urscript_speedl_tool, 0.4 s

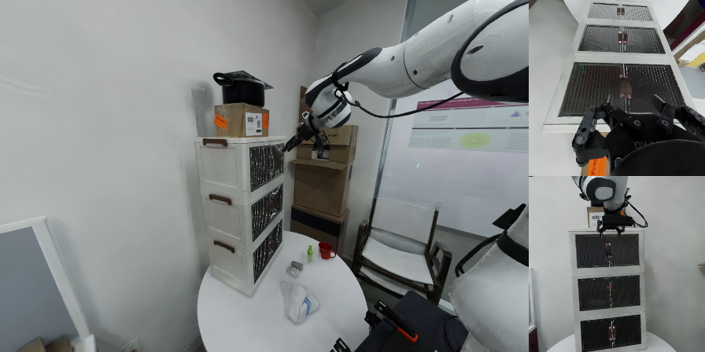R 99 85 774, -66 67 34, -45 0 -89, 87. Camera 831, 0 26 96, 100 2 0

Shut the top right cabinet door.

speedl(in_tool([0.019, 0.002, -0.021, 0.00, 0.00, 0.00]), a=5)
rq_move(2)
